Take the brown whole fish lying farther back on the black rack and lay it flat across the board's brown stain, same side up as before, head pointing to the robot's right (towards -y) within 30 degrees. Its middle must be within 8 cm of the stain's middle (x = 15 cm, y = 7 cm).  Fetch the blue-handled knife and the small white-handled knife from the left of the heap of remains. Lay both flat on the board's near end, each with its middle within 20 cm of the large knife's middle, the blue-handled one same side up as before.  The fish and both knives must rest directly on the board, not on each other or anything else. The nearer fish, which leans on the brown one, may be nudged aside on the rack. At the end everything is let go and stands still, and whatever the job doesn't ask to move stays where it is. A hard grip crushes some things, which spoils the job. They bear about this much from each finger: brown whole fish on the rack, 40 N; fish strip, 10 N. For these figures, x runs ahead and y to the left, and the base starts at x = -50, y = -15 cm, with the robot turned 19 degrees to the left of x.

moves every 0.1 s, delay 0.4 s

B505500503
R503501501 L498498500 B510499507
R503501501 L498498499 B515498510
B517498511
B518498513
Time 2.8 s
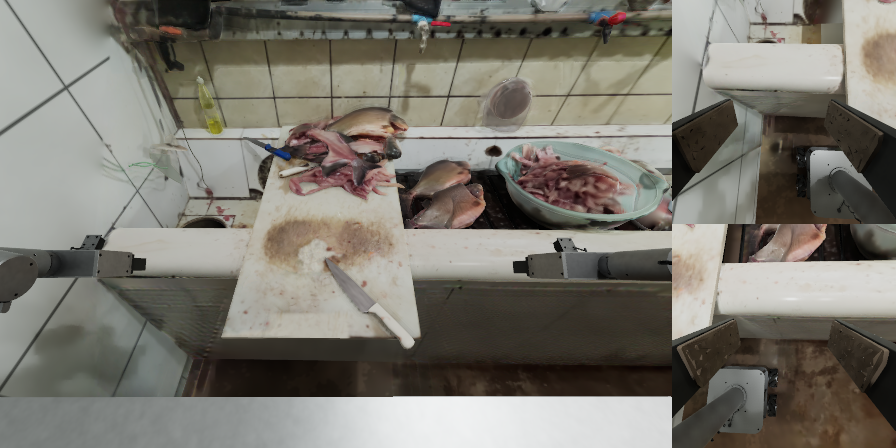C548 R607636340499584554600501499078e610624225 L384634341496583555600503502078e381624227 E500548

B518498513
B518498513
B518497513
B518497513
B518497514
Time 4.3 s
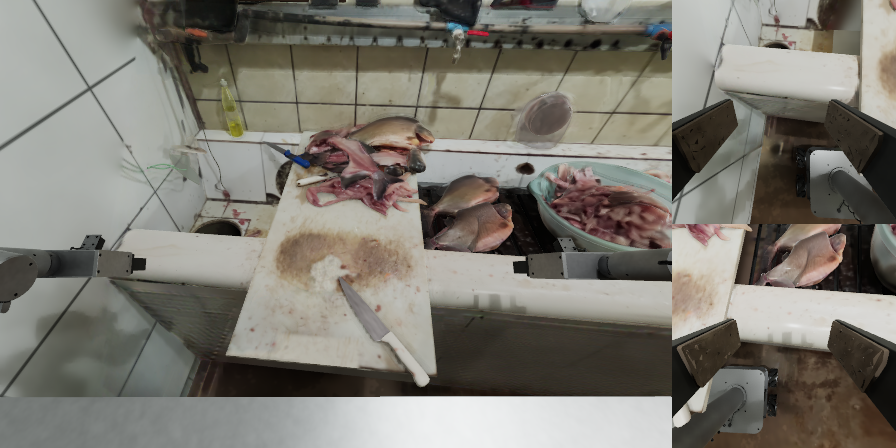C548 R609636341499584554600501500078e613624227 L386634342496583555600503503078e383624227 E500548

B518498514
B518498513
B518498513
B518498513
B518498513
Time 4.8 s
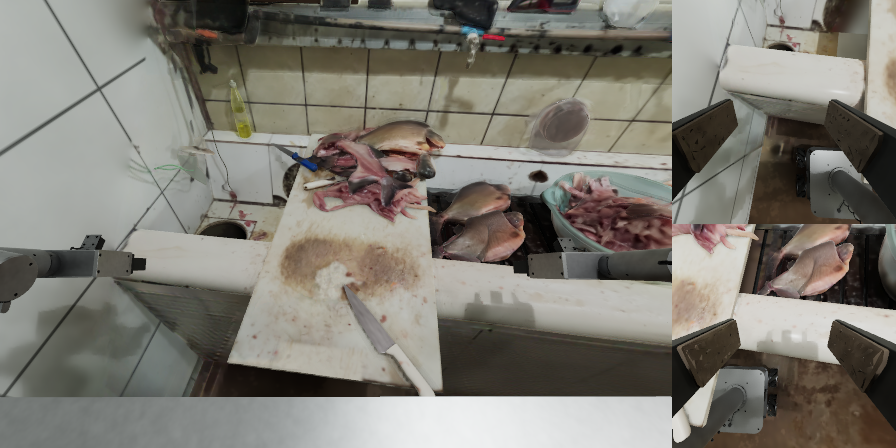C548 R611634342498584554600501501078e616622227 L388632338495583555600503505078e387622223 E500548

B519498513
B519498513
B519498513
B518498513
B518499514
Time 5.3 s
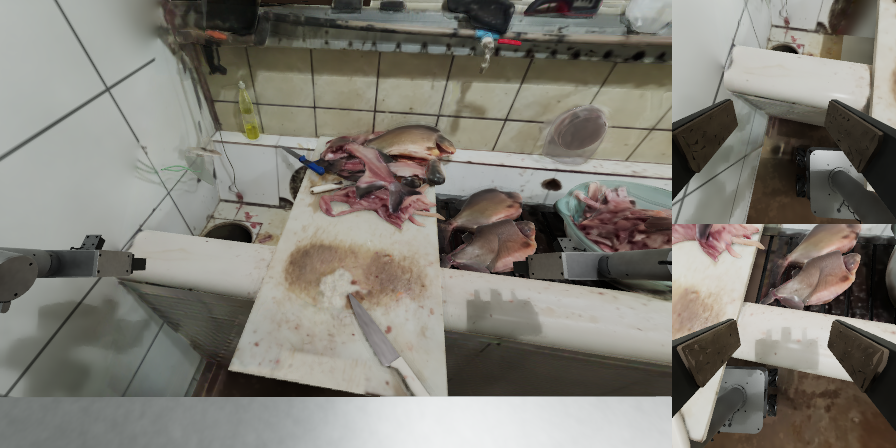C548 R609636339499584554600501500078e612624224 L385634339496583555600503503078e383625224 E500548

B518499513
B518499514
B518499514
B518499513
B518499513
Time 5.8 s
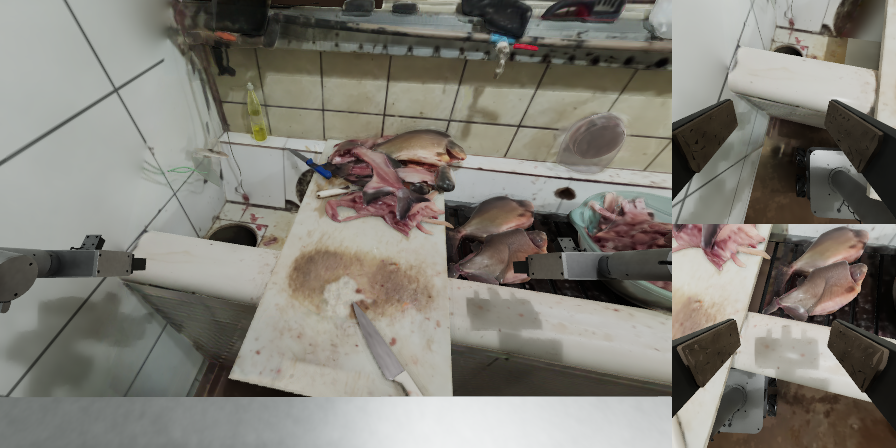C549 R604635338498584554600501501078e609623223 L381633336496583555600503504078e379623221 E500548

B518499513
B518499513
B518498514
B519498514
B519498514
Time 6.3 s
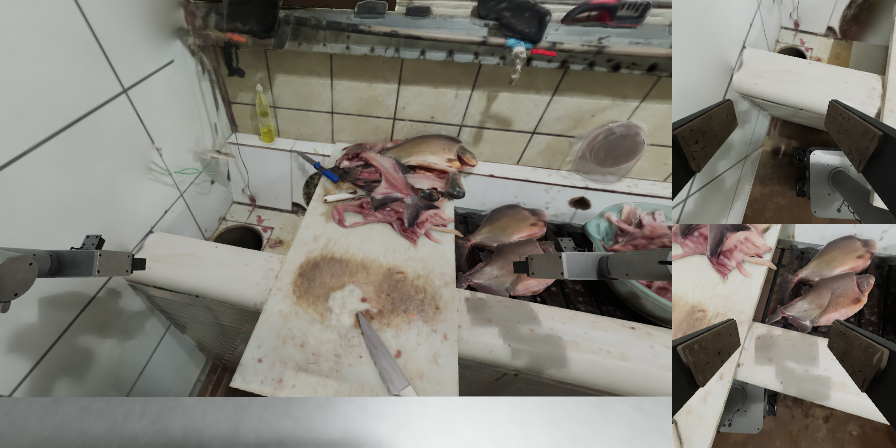C548 R609634338499584554600501500078e612622223 L385632338496583555600503503078e383622223 E500548

B519499513
B518499513
B518499513
B518499513
B518499513
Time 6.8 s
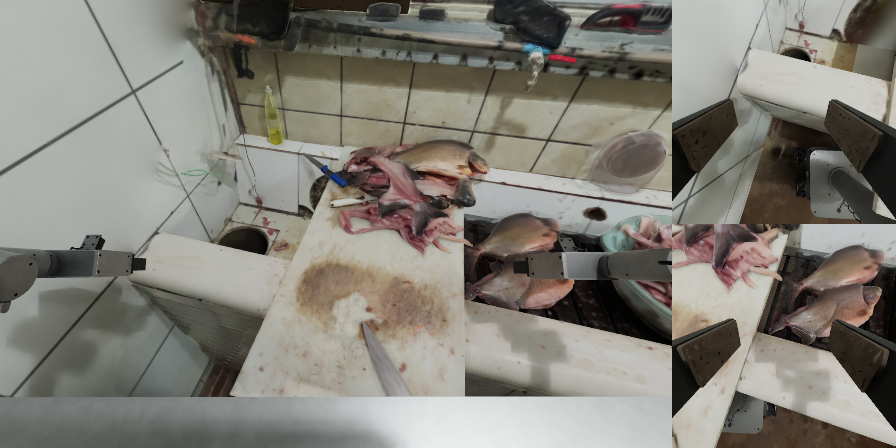C548 R608633338499584554600501500078e611621223 L384630339496583555600503503078e382621224 E500548

B518499514
B514499510
B509499506
hold
hold
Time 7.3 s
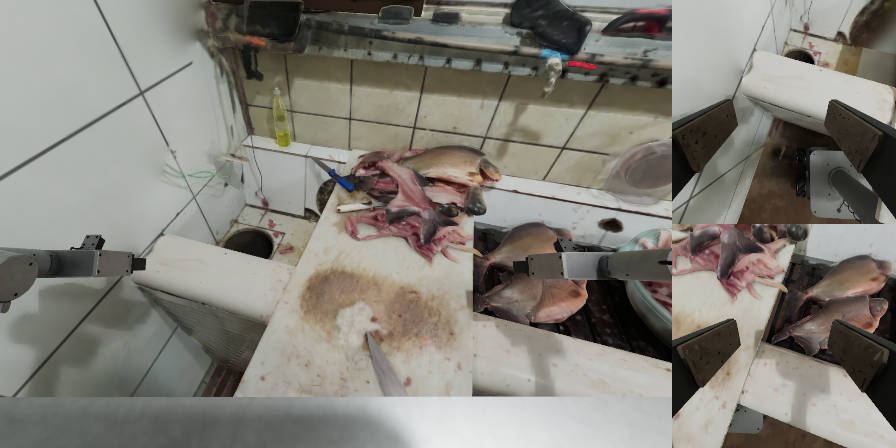C548 R608635341498584554600501501078e613623225 L384633337495583555600503505078e384623222 E500548

hold
hold
hold
R497501502e502500502
R491505507499499503500e508501508
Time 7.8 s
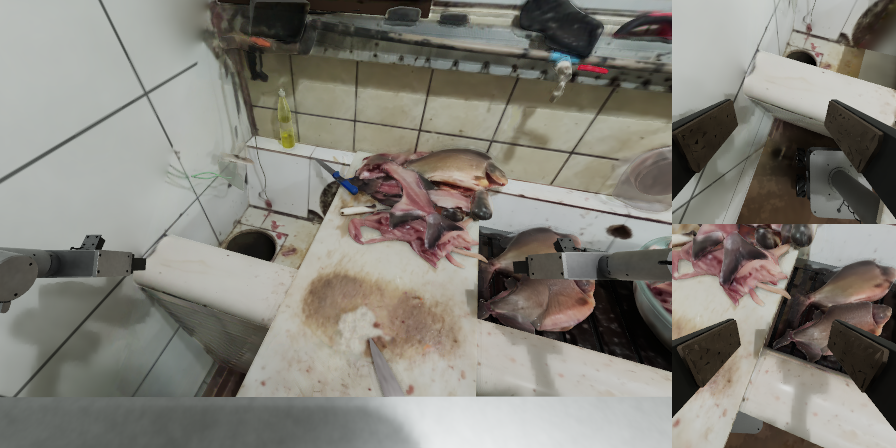C548 R610636339499584554600501500078e615624225 L386634338496583555600503504078e384624223 E500548

R484511513498499506500e517502515
R478516518496499507500e525501523
R474520521494499508500e532500532
R475524524493501508500e536498538
R480528523490502506500e539494543
R488530523488505505500e542489548
R499531523488508503500e543483550
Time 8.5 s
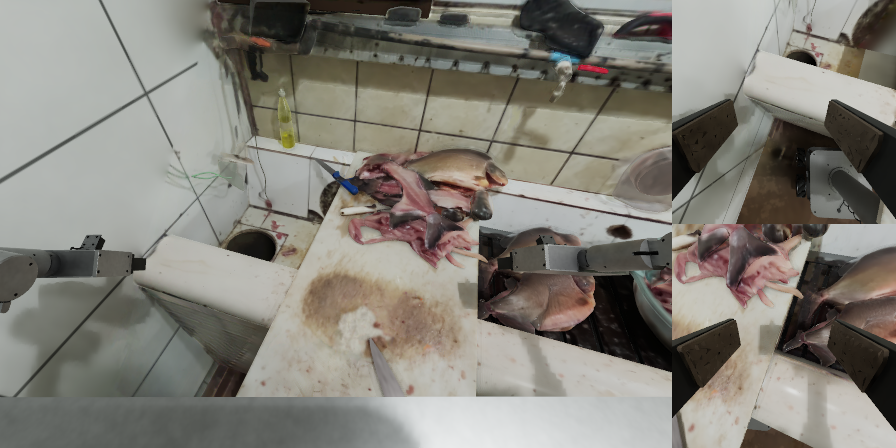C548 R603642344491587549599510499078e622624232 L386634338496583555600503504078e384624223 E500548

R513530523487512500500e542478550
R528527525487516498500e540473550
R541521527489518496500e537468547
R551515527491521494500e534465542
R558507527493523494500e530464538
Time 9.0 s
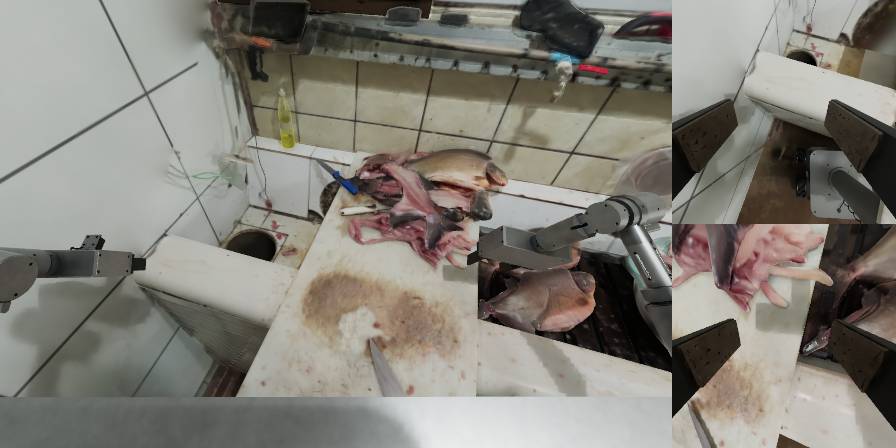C548 R596658356486594532597519484078e642618254 L386634338496583555600503504078e384624223 E500548

R560500526495523494500e526465532
R557495523497521494500e521468526
R550492518498518495500e516472519
R539491514499514496500e512479514
R523494509500508498500e507487508
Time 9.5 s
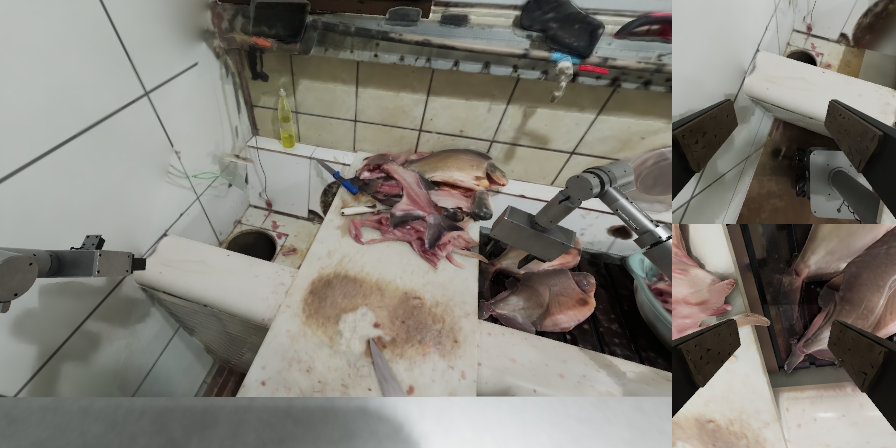C548 R620667369503599516584506446078e660602276 L386634338496583555600503504078e384624223 E500548

R508497503e503495503
hold
hold
hold
hold
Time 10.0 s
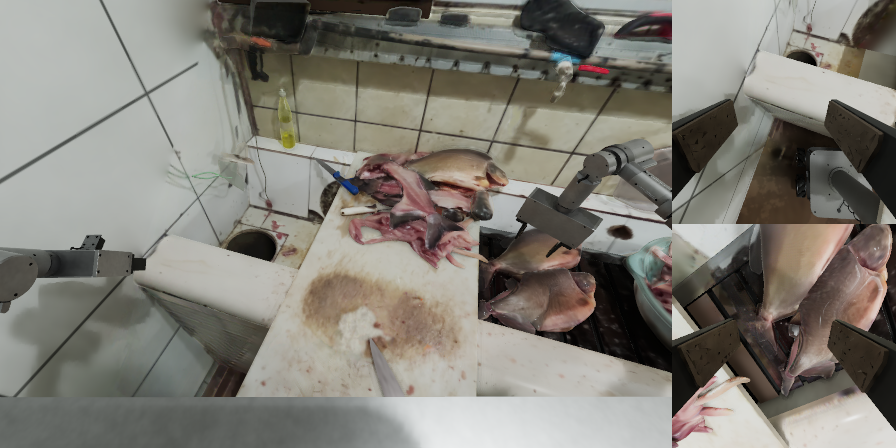C548 R640664376513598512568500426078e667591285 L386634338496583555600503504078e384624223 E500548

R499510499498500502460
R497519498496499504460
R494533495493499507460
R492545493491499510462
R490552493489498511477
R489553493489498511500
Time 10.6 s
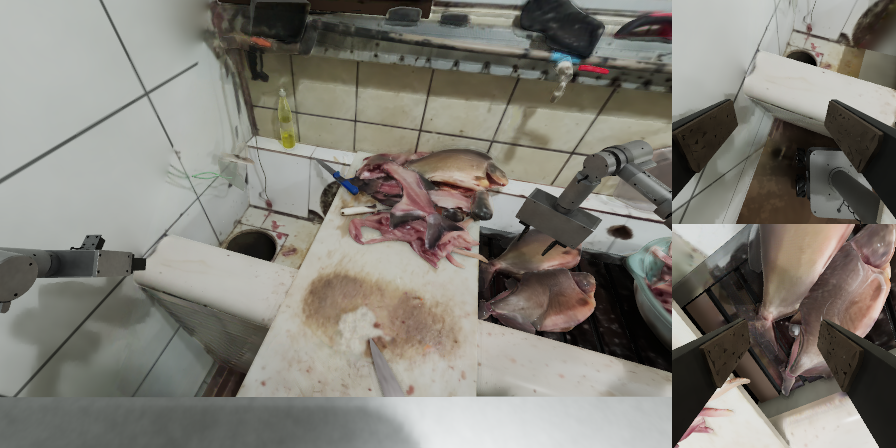C548 R640666376511599510568500427051e666592285 L386634338496583555600503504078e384624223 E500548

R489544495491499510500
R492534496493499508500
R495524499496500504500
R497517500
R498515500
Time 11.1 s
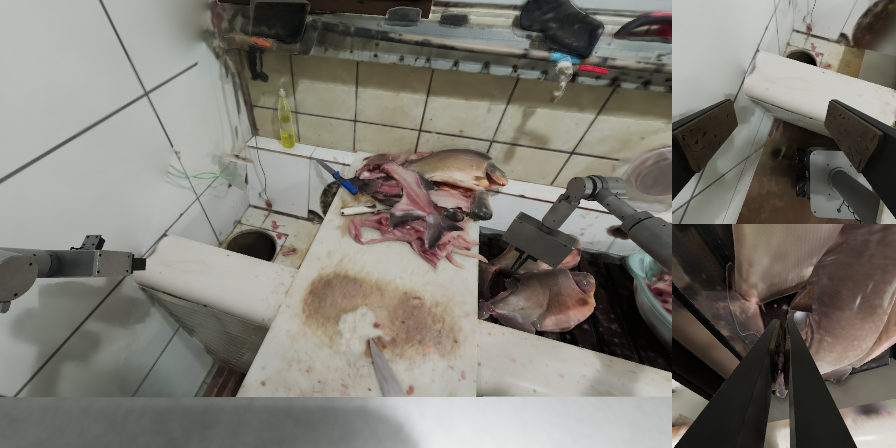C548 R636691372493599492570499429002e656599290 L386634338496583555600503504078e384624223 E500548

R499515500
R503511502
R505507504
R506503507
R507501509
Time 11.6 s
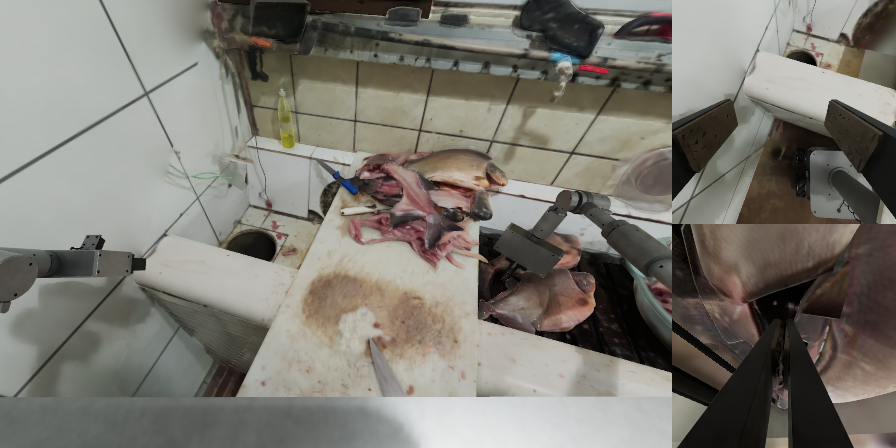C548 R634702372487598487570500429001e649601295 L386634338496583555600503504078e384624223 E500548

R503499513501504500500
R499499516501506499500
R497500516501506499500
R498500519501506499500
R498500521502506499500
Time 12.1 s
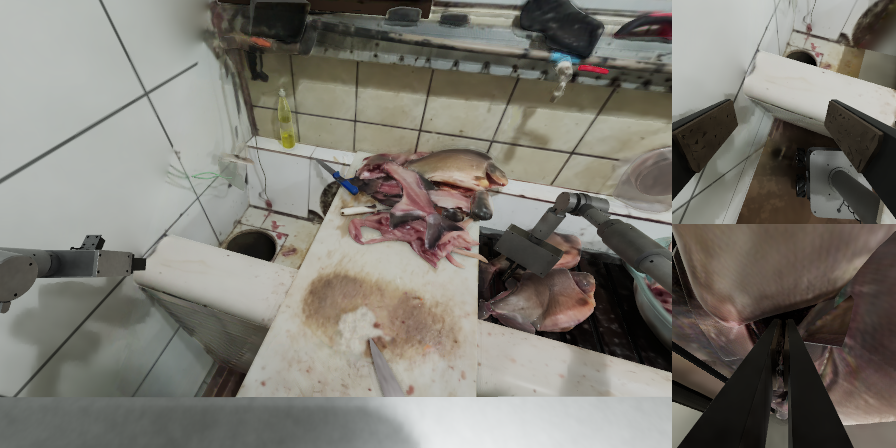C548 R637705375487598487569500427001e646601299 L386634338496583555600503504078e384624223 E500548

R497498521502506499500
R500500500500500500500 B500500500
R500500500500500500500 B500500500
R506501514504503498500
R500498502
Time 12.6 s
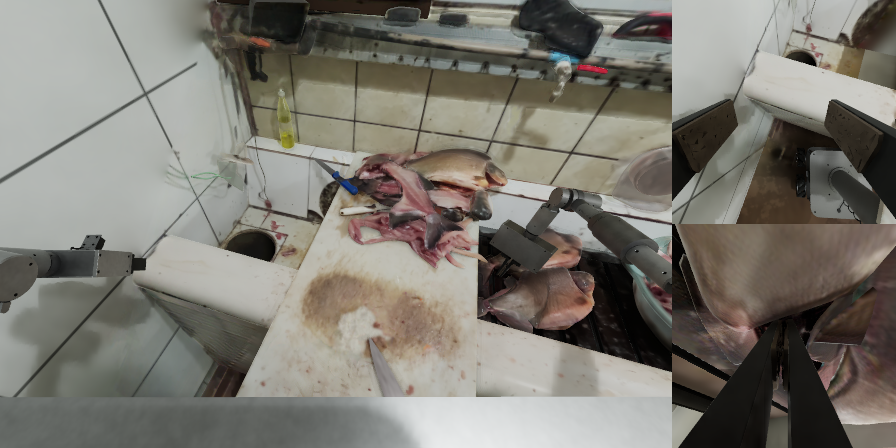C548 R635706379486598486559497419001e642600303 L387634338496583555600503503078e384624223 E500548

R501496497501500499505
R500496497
R502498498
hold
hold
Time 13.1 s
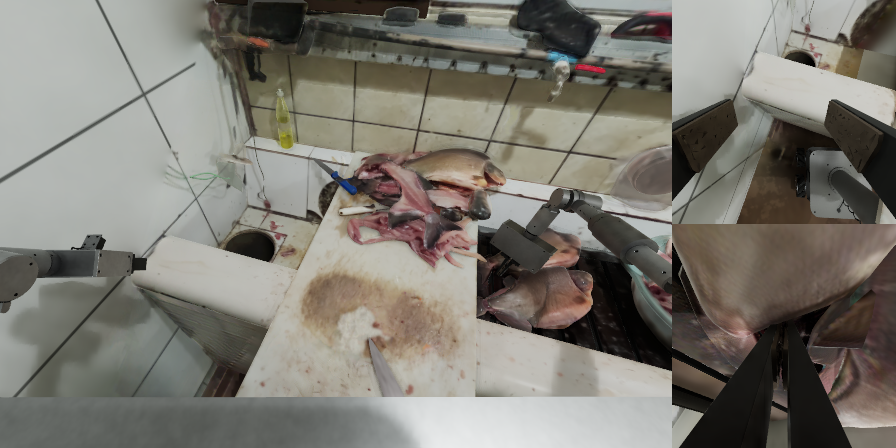C548 R635706379487598488559498419001e642600303 L387634338496583555600502503078e384624223 E500548

hold
R499502499
R498503498
R500502500
R503501503
R502500505
R500500506
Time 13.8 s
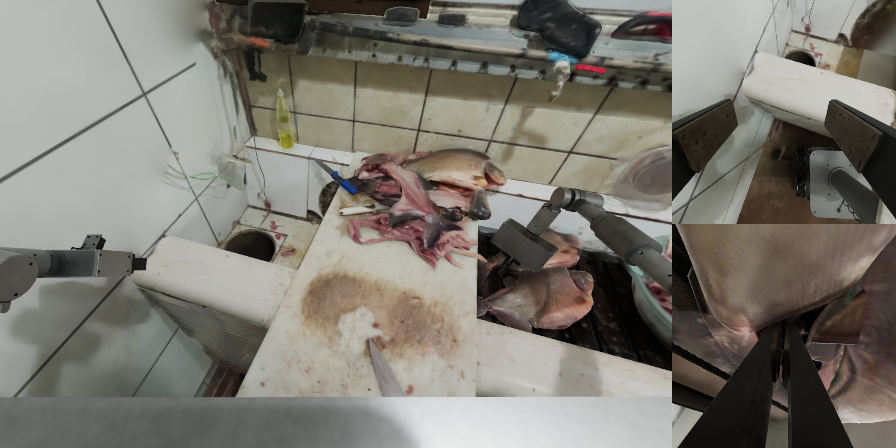C548 R635705379487599489559498419001e643600302 L387634338496583555600502503078e384624223 E500548

R498500507
R496500507
R495500508
R500500500500500500500
R500500500
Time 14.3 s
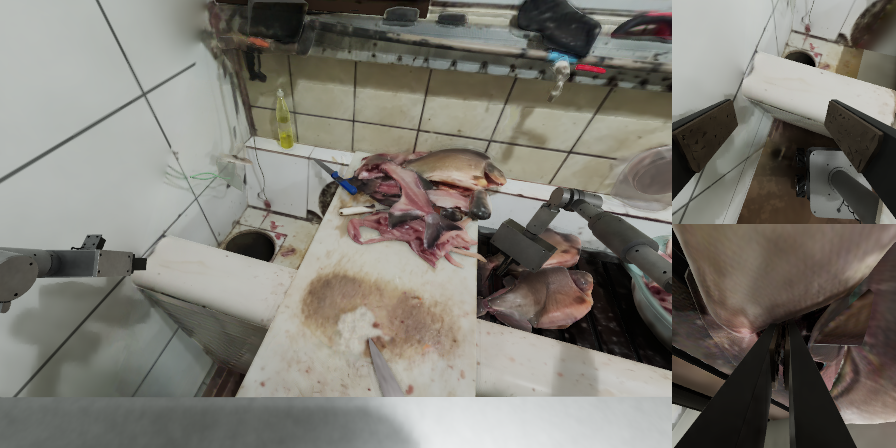C548 R635705379487598487558498419002e642600304 L387634338496583555600502503078e384624223 E500548

R500501502
R500500502
hold
hold
R499498502
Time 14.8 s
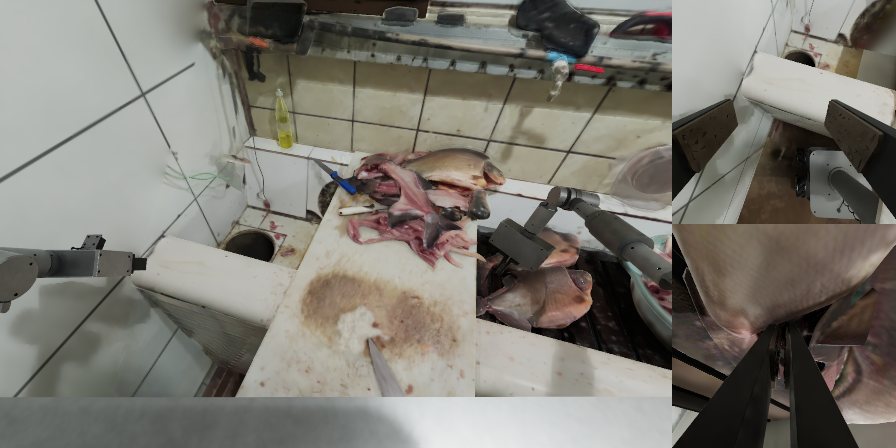C548 R634706380487598487558497419003e641599305 L387634338496583555600502503078e384624223 E500548

R500496502
R501498501
hold
hold
hold
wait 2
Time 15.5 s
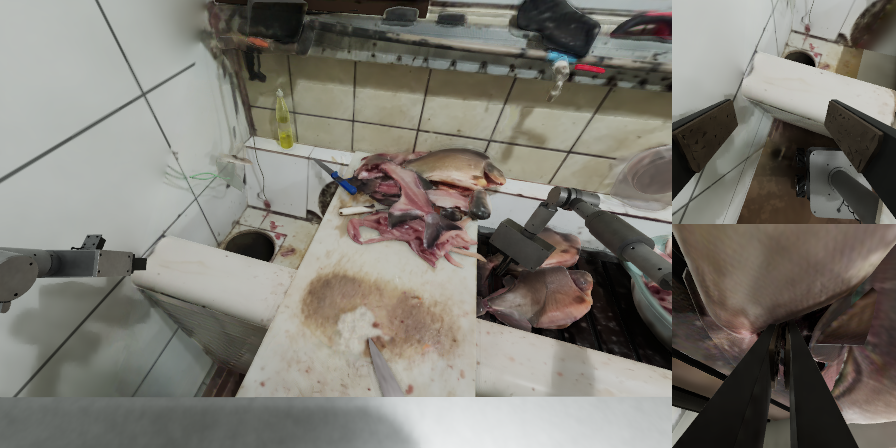C548 R634706380487598487558496419003e641599305 L387634338496583555600502503078e384624223 E500548

R498499503
R496499505
R496498506
R497498507
R497499508
R496499509
R496499509
R500500500500500500500
R500500500
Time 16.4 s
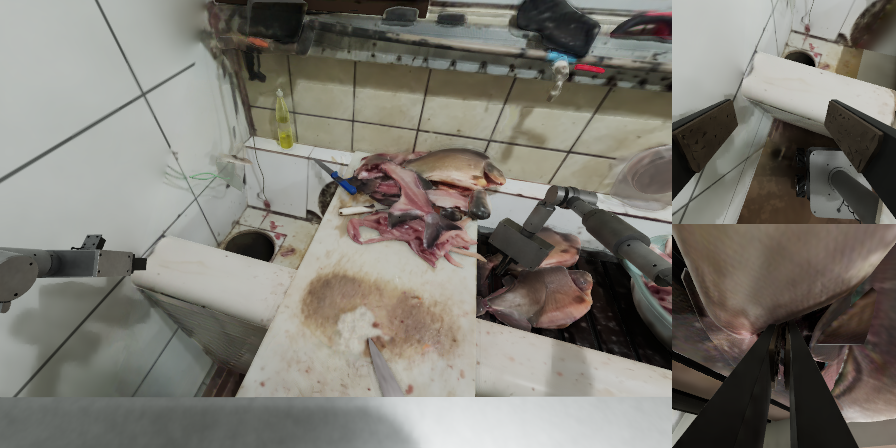C548 R634706380488598485557494418003e639599307 L387634338496583555600502503078e384624223 E500548

R499500503
R499499502
R499499502
R500500502
R500500502
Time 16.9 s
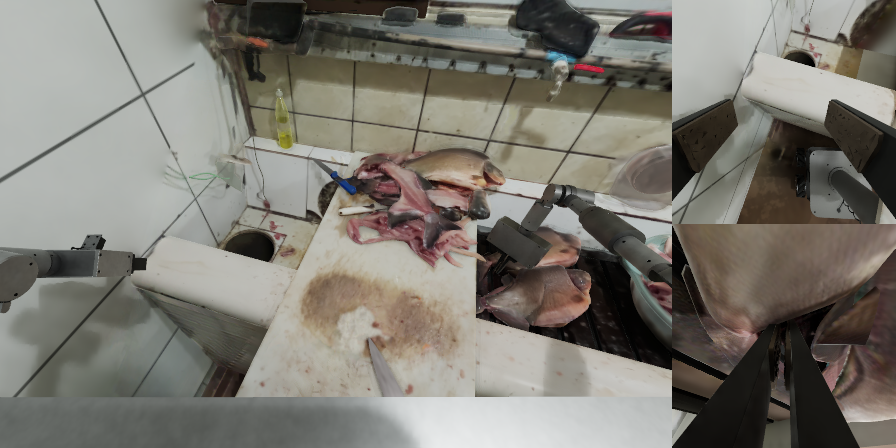C548 R634706381488598485557494418003e638598308 L387634338496583555600502503078e384624223 E500548

R495497498503501499500
R491495494506502498500
R495493490507501495523
R501492486506500492523
R506496484505499493537
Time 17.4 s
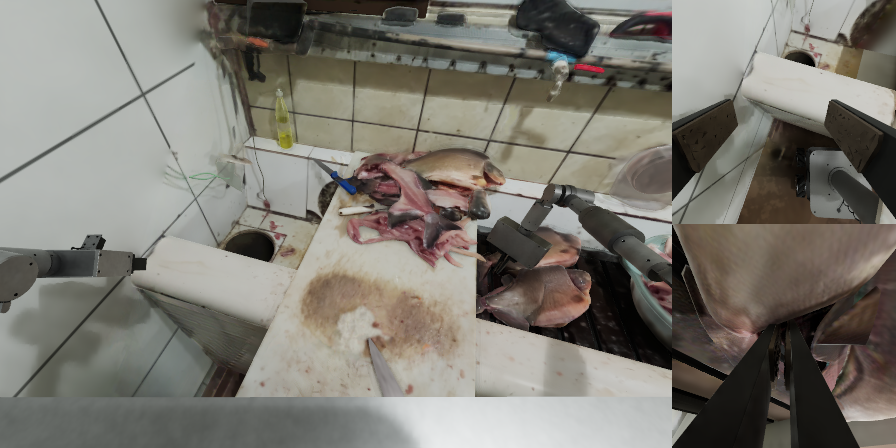C548 R632705383489599488557496418003e640599306 L386634338496583555600502503078e384624223 E500548

R510501483504499494530
R512503484502500497512
R510503486
R508503489
R508503490
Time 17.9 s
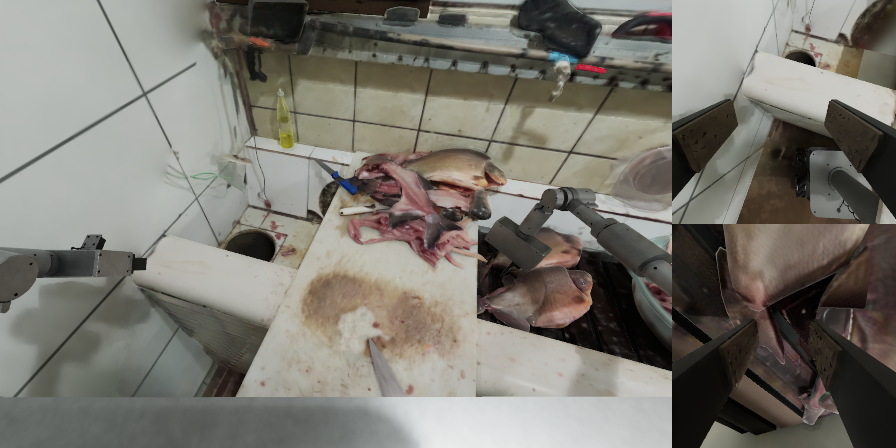C548 R630701379497600499556501417049e649602293 L387634338496583555600502503078e384624223 E500548

R508505489
R509505489
R506503493
R504502496
R502502498
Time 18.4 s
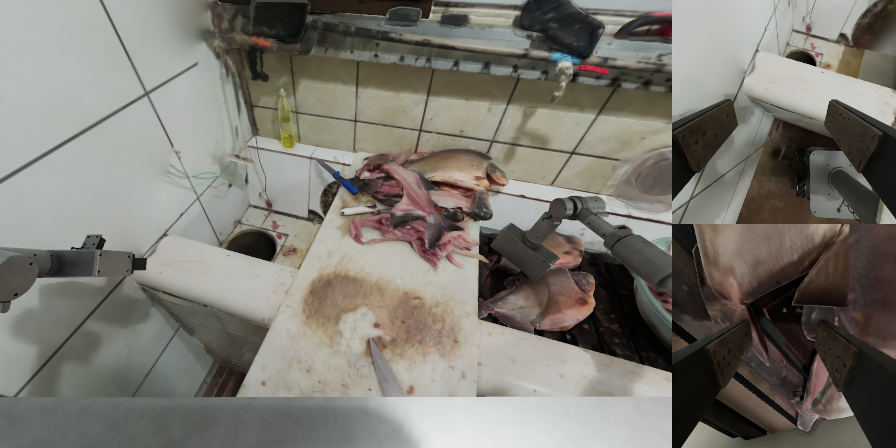C548 R633701374497600502557503418055e654603287 L387634338496583555600502503078e384624223 E500548

R501501498
R501501498
R502501498
R502501498
R501501498
R503501494
R505502490
R505503488
R504503488
R503502492
